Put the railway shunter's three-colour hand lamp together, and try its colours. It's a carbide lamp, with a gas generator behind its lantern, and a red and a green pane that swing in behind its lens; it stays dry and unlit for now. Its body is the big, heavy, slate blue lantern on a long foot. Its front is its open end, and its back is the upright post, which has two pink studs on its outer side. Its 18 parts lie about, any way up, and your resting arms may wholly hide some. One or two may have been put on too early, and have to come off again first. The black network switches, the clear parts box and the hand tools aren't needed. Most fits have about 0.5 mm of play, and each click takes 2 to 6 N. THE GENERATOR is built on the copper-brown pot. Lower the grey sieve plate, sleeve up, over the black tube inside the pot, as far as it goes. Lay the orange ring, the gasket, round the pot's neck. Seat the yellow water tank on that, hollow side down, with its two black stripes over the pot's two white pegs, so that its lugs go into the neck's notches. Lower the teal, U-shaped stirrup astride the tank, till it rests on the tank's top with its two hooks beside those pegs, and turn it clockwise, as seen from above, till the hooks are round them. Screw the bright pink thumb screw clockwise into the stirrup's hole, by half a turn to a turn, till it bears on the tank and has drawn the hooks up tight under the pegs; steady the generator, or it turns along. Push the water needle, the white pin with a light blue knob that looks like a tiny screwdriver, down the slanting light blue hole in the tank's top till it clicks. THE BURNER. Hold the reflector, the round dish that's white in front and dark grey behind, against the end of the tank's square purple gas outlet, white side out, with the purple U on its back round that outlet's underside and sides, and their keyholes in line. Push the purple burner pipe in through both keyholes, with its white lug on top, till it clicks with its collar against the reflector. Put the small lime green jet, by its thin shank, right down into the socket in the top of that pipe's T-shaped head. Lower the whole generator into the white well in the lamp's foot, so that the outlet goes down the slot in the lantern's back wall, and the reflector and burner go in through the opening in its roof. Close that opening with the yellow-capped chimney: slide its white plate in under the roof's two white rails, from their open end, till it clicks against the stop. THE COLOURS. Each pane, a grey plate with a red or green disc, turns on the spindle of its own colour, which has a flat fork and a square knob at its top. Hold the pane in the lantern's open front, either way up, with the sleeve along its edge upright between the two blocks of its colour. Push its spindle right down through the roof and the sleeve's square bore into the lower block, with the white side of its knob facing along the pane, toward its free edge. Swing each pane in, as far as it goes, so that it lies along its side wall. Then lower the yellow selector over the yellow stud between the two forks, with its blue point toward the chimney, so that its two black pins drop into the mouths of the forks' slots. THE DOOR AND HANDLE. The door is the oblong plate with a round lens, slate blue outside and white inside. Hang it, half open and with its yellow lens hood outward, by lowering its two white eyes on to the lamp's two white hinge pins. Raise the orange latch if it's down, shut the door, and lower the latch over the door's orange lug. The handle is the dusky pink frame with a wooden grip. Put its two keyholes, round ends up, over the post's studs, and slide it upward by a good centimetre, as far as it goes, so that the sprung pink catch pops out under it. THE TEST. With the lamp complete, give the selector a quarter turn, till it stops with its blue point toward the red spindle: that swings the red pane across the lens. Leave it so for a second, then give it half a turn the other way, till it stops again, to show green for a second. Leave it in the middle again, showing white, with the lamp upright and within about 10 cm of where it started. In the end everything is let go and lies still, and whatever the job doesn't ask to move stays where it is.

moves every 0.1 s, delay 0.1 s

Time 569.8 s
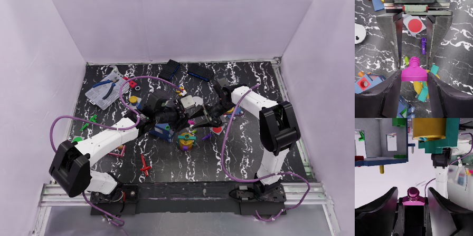C560 R504702361427561469536497407042 L510696358582549529534498406033

R525477511 L499502499
R518483507 L499502499
R510492500 L499502499
R503498497 L499502499
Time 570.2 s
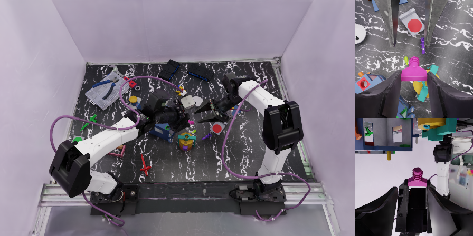C560 R510696364426561472535498406042 L510696358582549529534498406033

R501500498 L499502499
L499502499
L499502499
L499502499
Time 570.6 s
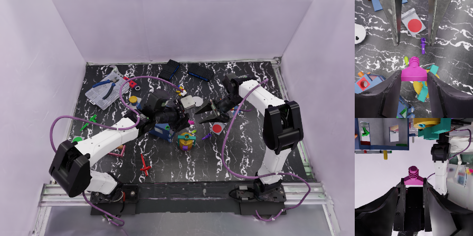C560 R511696363427561470536497407042 L510696358582549529534498406033

R500501502 L499502499
R500502501 L499502499
R500503501 L499502499
R500502501
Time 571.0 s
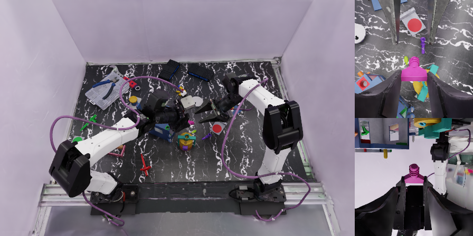C560 R511695363427561470537498407042 L510696358582549529534498406033

hold
hold
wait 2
R511491502507498500500 L502500501494496503490
R522481503514496500500 L505500501488492507490
